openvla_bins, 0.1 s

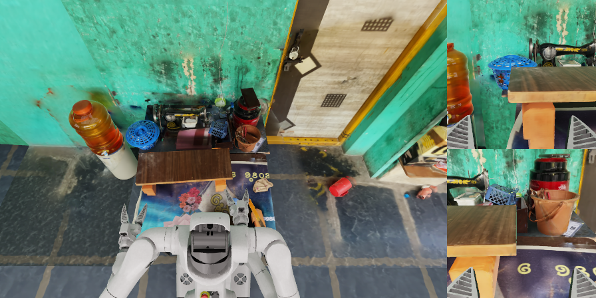R 76 249 1431, -7 -61 79, 100 -3 6, 109. L -497 322 1370, -5 -74 67, 100 -2 5, 107. Camera 1507, 3 -51 -86

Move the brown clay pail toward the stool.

138 124 124 124 130 130 234 125 131 118 128 128 129 234
